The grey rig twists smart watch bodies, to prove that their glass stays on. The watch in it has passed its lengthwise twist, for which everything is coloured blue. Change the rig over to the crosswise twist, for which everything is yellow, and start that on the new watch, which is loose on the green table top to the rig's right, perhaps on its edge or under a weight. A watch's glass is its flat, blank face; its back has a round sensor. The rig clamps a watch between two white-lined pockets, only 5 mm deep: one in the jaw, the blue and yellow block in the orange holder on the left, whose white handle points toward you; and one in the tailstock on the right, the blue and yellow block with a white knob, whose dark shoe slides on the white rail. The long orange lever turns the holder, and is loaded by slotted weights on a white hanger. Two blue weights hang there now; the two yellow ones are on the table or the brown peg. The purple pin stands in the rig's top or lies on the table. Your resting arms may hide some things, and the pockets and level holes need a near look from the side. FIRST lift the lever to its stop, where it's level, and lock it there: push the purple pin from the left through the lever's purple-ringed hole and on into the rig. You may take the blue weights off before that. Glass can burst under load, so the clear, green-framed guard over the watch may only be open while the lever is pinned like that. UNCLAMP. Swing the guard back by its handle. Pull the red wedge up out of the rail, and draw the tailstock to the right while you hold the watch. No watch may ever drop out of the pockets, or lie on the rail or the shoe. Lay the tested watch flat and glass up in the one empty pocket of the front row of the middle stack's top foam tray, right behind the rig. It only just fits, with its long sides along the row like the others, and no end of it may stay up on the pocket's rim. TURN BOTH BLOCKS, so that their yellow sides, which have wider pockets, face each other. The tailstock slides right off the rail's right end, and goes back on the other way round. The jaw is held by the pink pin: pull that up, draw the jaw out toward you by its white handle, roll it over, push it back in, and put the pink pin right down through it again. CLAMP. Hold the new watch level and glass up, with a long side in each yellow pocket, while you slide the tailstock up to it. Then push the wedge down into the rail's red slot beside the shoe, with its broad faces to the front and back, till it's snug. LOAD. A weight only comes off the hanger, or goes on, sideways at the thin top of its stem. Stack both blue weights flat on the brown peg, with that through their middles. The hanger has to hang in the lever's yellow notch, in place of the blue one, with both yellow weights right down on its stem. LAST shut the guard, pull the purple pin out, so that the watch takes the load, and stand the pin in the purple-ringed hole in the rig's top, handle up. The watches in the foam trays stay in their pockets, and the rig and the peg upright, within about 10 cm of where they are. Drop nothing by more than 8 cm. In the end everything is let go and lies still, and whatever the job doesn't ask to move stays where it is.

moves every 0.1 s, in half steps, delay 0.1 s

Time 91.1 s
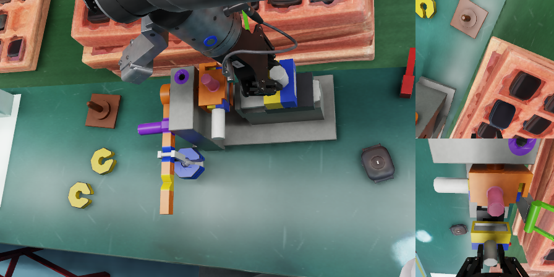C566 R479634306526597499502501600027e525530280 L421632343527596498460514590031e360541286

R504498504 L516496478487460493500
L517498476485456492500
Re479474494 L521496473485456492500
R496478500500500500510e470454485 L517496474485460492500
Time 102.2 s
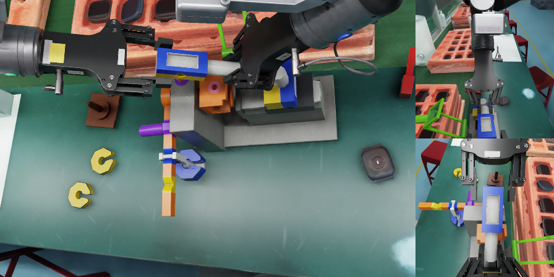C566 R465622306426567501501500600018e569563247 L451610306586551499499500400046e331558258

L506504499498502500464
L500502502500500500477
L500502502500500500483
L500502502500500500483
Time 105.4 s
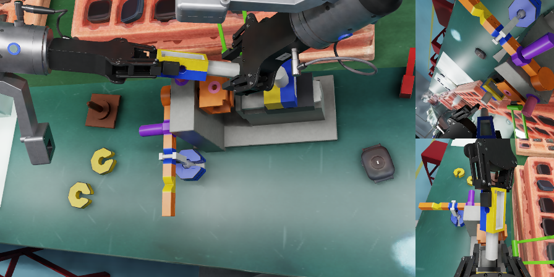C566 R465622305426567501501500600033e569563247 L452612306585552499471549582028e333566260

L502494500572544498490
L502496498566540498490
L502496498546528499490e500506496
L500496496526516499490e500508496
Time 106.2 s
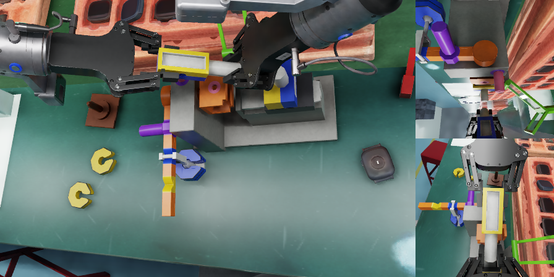C566 R465622306426567501502500600018e569563247 L452611306586552499501500600028e333567260

R500500498500500500482
R500500498498500500482
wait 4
L500500502500500500514
L500500502500500500506
hold
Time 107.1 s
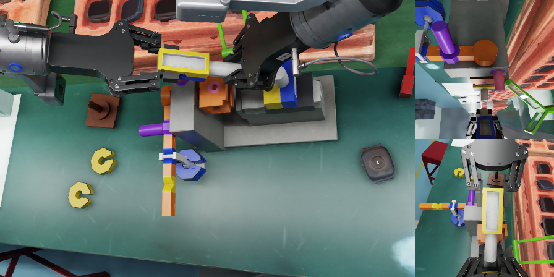C566 R466622305426567501502501600018e569563247 L452611307586552499501500600036e333567260

hold
hold
hold
hold
L484490498500500500513
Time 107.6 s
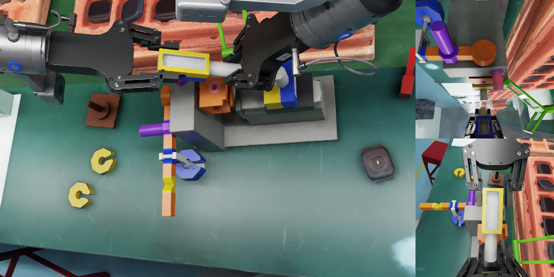C566 R465622305426567501501501600018e569563247 L452611306586552499501500600036e332566259

L466480498500500500513
L458478503502500502508
L458484505502500504500
R513502488 L467520514502500518500
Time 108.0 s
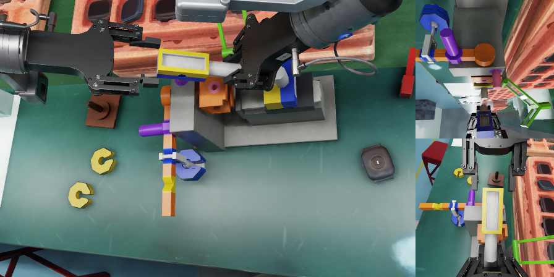C566 R465622305426567501502500600018e570563246 L445608306585553499502500600046e331565257

R525502475498502502490 L476554521501498530500
R518508460479512512490 L486568520500500534484
R500512450462520520490 L486572520500500534484
R490524433445530530490 L491550513501500524490
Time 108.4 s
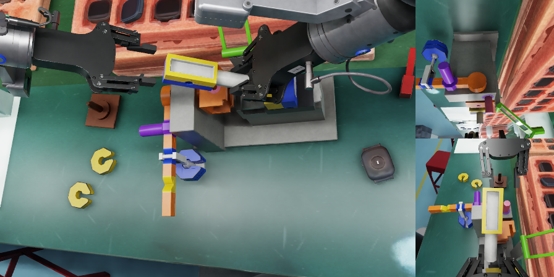C566 R467622299420560499509514599018e572564240 L440621311569572500501499600032e333564261

R485530419430538540490 L497530506500500516500
R486540413424540541490 L498514504501500508500
R484542413424540541490
R478544414424540543490e503532455
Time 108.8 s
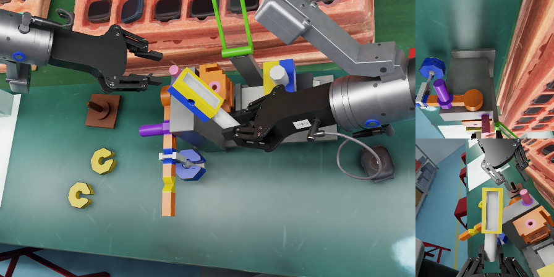C566 R463626284405530501522565573018e574569232 L439625312564577500501499600031e336565265

R474548416422540543490e498542464
R469552437426538543490
R463556456430536540490 Le500484504
R467554474443526531490 Le500482504
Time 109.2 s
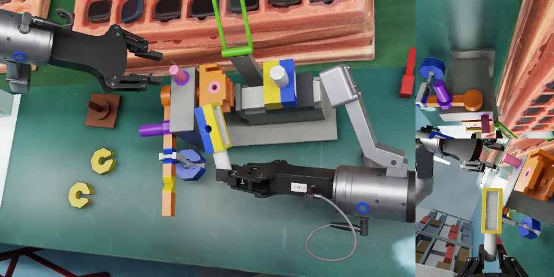C566 R457636274403505522510597523018e572577228 L440625312565576500501499600031e336564265

R472544487458518523490
R485522510479510512490
R492510517493502505490
R500500518
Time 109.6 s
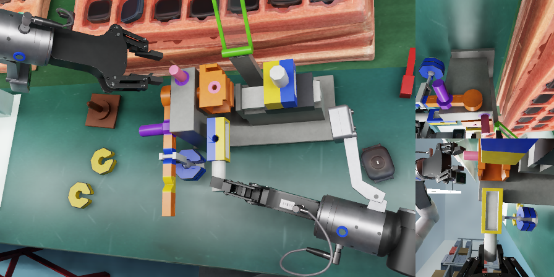C566 R454642273404500529501600502018e569585229 L439625312564577500501499600031e336563265

R499494512
R501492508
R501492508
R501492508
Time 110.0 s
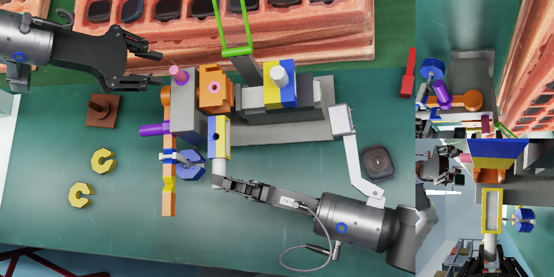C566 R454642274404500529501600502018e569586230 L439625312564577500501499600031e336562265

R501492508
R501494508
R500496504
hold
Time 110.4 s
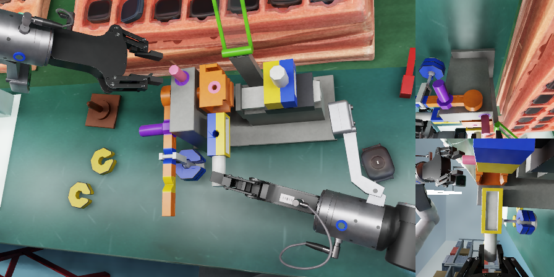C566 R454642275404499529500600503018e569586230 L439625312564577500501499600031e336562265

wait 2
R500500504
R501500506500498498490
R501500508
R503500510
R501502510
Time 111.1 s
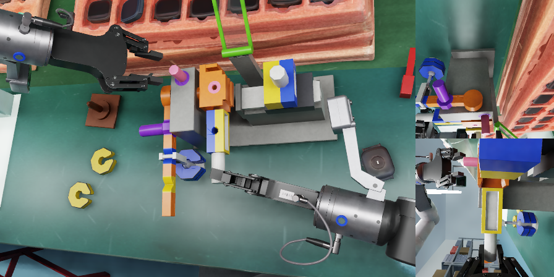C566 R454641276404500529501600503018e569585230 L439625312564577500501499600031e336562265

R501502510
R501502510
R501502510
R499502510
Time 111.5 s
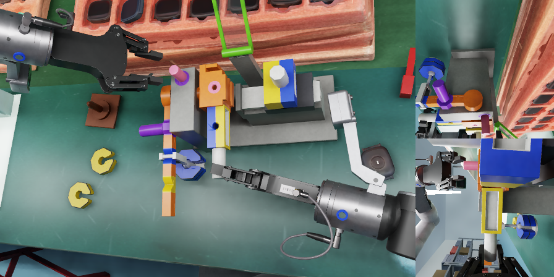C566 R454641278404500529501600503018e569585231 L439625312564577500501499600031e336562265

R499502510
R499502508
R500502504
hold
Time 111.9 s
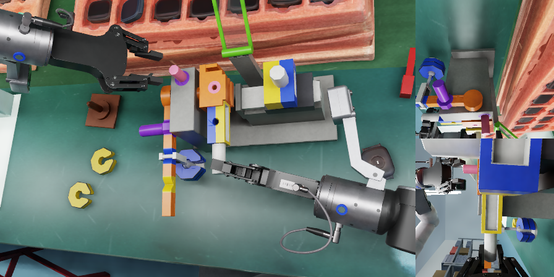C566 R454641279404500529501600503018e568586232 L439625312564577500501499600031e336563266

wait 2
R499502512 L514516500
R499500522 L528530501498500498500
R499500530 L532536494
R500500532 L528534497
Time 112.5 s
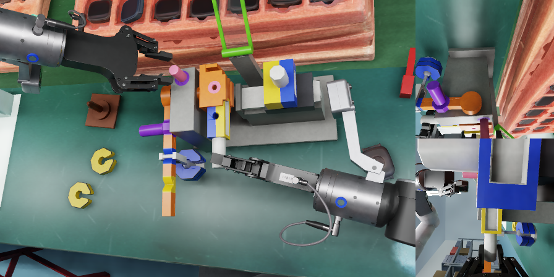C566 R454641282404500529501600503018e568586233 L443630312565576500500499600031e338564267

R500500536 L518520496498500500470
R500500536 L506508495498500500470
R502500532 L500502498500500500483
R501500528 L500502498500500500487e500486504
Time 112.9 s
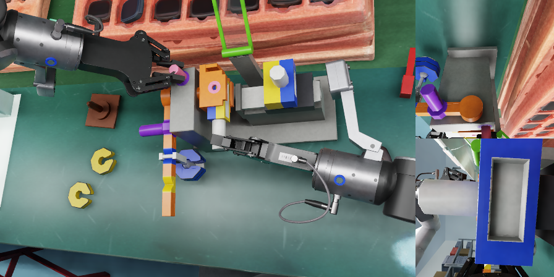C566 R454641289404500529501600503018e567587235 L445632312565576500500500600015e339565269

R500500516 L500502498500500500487e503486506
R499500506 L500502500500502502487
hold
hold
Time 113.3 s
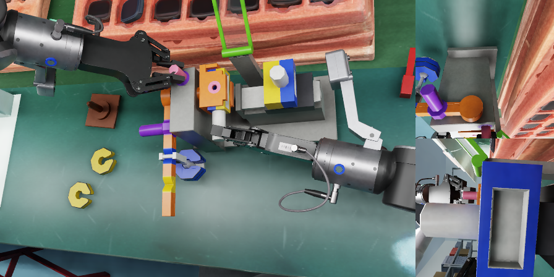C566 R454641291404500529501600503018e566587236 L445632312565576500501500600015e339564270

hold
hold
hold
hold
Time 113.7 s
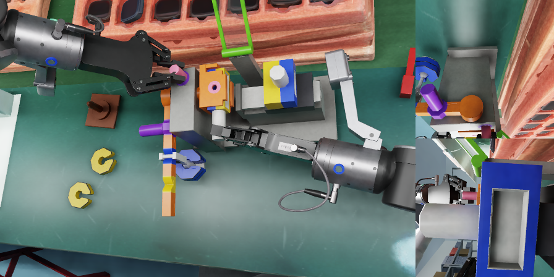C566 R454641291404500529501600503018e566587236 L445632312565576500501500600015e339564270

hold
L498484500
L498468500
L502444502
L502432502
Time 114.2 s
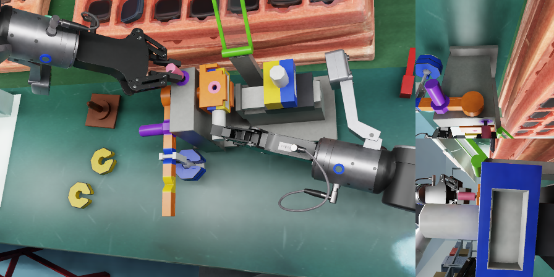C566 R454641291404500529501600503018e566587236 L445627312564577499501501600015e339562270

L512444499
L521462494
L548482478504502498490
L569492470506502497490
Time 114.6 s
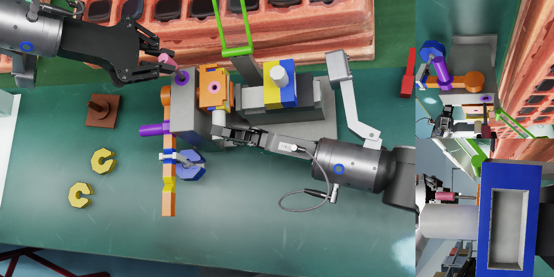C566 R454641291404500529501600503018e566587236 L451620310565576501499499600015e341561272

L559498467
L539498475502502498490
L519496490
L509496493
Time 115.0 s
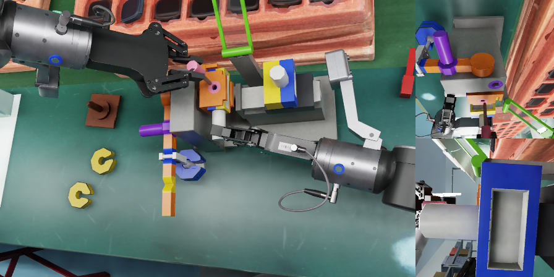C566 R454641291404500529501600503018e566587236 L458620306565576502500498600015e343562274

L504496498
L504496498
L502496498
L502496498
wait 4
R500500500500500500514 L500506500
R500500500500500500506 L498514502
L498522502
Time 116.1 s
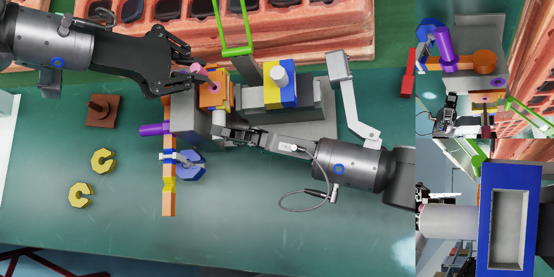C566 R454641291404500529501600503025e566587236 L458620306566575502501497600015e343563275

L496526502
L498536502
L498546502
R519500494500500500511 L500544500
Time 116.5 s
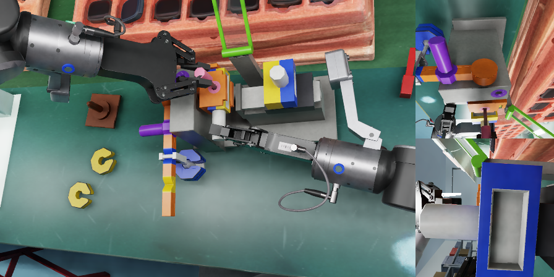C566 R454641291404500529501600503024e567587236 L458627306566575502501497600015e344565275

R541500487500500500511 L500538500
R547504485500500500507 L500522500
R540506483 L498510500
R522510485 L500504502
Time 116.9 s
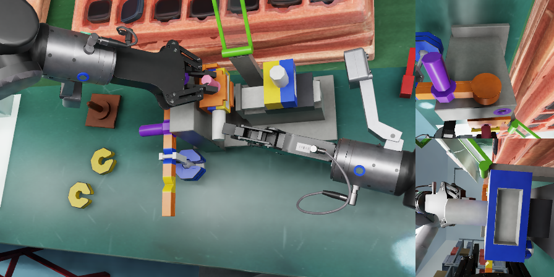C566 R462640290404499529500600505034e569584234 L458631306566575502500497600015e344566275

R507510489 L500504502
R501510490 L500504500
R501508490
R499508490
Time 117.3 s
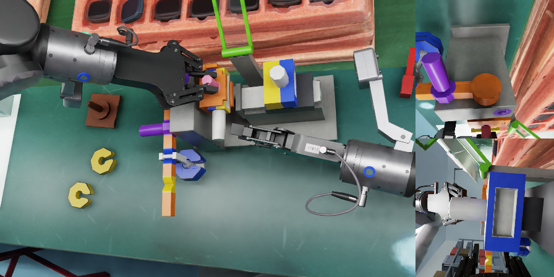C566 R463640290404499529500600504034e569584233 L458631306565576502500497600015e344566275

R499508488
R499506490
R499502494
hold
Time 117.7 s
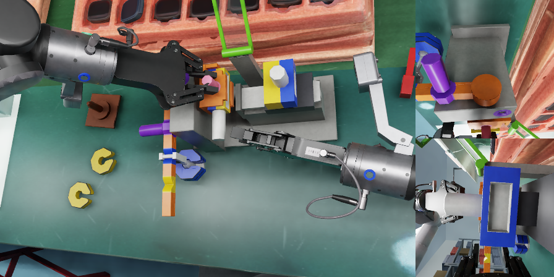C566 R463641289404499529500600503034e569583233 L458631306565576502500497600015e344566275

hold
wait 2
R512508499499498488524 L500500500502500500514
R524514497499496476524 L500500500502500500506
R552520496501488452514
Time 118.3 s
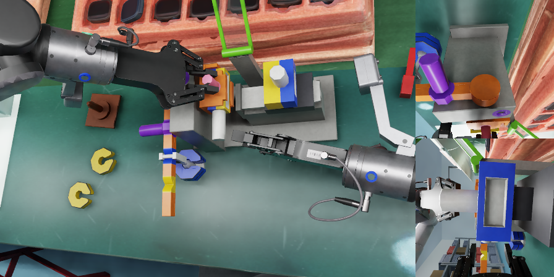C566 R465643288404508527509600502055e571579231 L458632306566576502500497600023e344566275

R574528494498482432500
R591526502501482421500
R593522505505478417500
R591518508505476417500 L484482500500500500540
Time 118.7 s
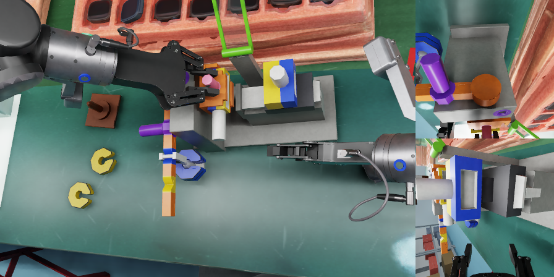C566 R486656282427568509569573505057e575568226 L457631306565576502501497600027e343565274

R587518508505478419500 L468464500500500500540
R579516505505478423500 L451446495500498514533
R573518504504476427500 L440436485499498530514
R557514506503480439500e487536544 L441426479502502538500
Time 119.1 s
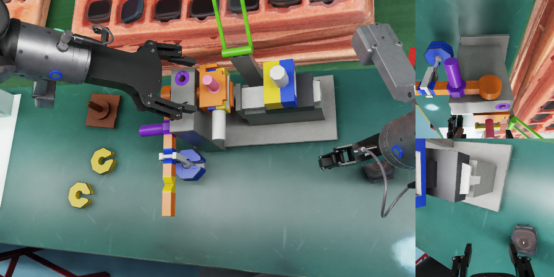C566 R505662281477597501596522518057e574567229 L446622303553585500500500600066e341558272

R547514503500484450500e483540544 L441428477501502542500
R524512497498488468500 L462446484501502530500
R510506503500492482500 L479464492504502518500
R506502501501496490500 L490484497503500510500e506466503
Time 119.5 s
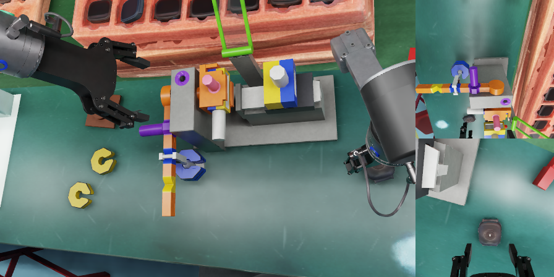C566 R511664281499600500597501525057e572571235 L439613299536593499501500600066e342550274

L498494500e504476502
hold
hold
hold
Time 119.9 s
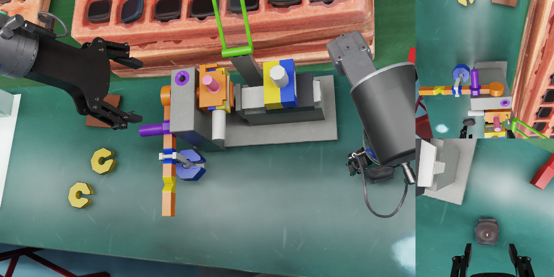C566 R511664281500600500597500525057e572572236 L438612299535594500501499600066e343547274

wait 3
R496524500
R494550501500502502500
R495558494
R499550494
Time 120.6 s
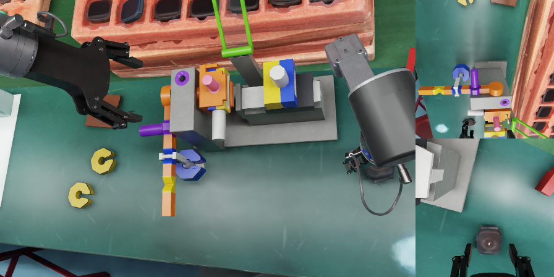C566 R510672282499600501597500525057e571575238 L438612299535594501501499600066e343547274

R500528496498500498460
R502512496498500498460
R500504498498500500460
R502502498498502500460
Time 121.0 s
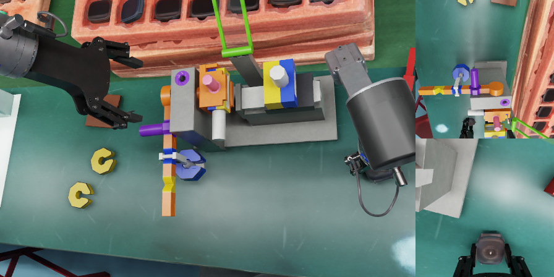C566 R510674282500600500597500525040e570577239 L438612299535594501501499600066e343547274

R502502498498502500460
R502502498500500500460
R502502498
R502502498
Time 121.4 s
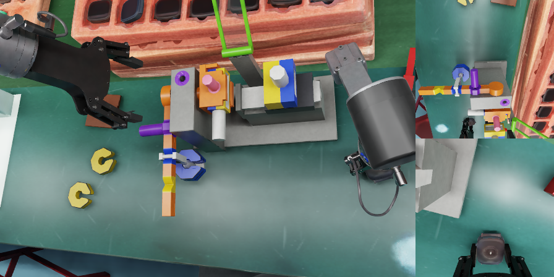C566 R510674282500600500597500525040e570576239 L438612299535594501501499600066e343547274

R502502498
R502502498
R502502498
R502502498
R502502498
R502502498
R502482498 L508500497489492495500
R500462496 L516502496481484488500
R488448501512492513490 L528504497463464476500
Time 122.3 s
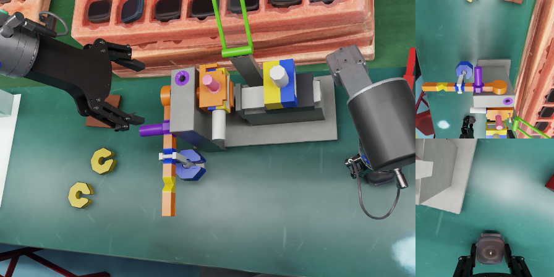C566 R510672279500600498597500525041e571574235 L440612298539592496496506600066e342549273

R478446502523486526490 L537506492446450468500e485544488
R481452490525486529490 L539512492440444465500e482538480
R478458484525486529490 L538514496440442467500
R476454483528482533490 L538516494438444467500
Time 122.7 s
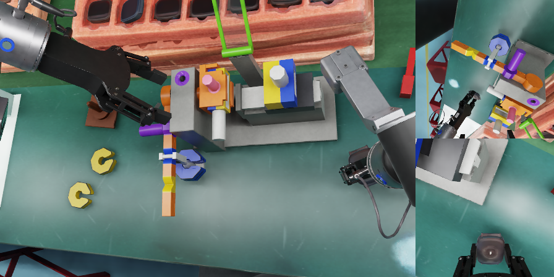C566 R504662278478596515591515537041e575565223 L451612295566572480468551580066e339558270

R472448481531480539490 L539514492438444465500
R481460478524484532490 L537518490438444465500
R486472479519488522490 L537518486438444465500
R478468486521484526490 L532518484446452470500
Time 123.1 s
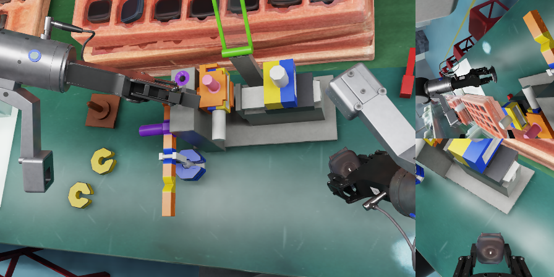C566 R497651276450581530578528556041e576554208 L461613294592538490465590527066e335566264

R472460487524482532490 L528516483453462475500
R481466494522484530490 L519512486466474482500
R484470498521484528490 L511510489479484490500
R488480501516490518490 L504506496489492495500
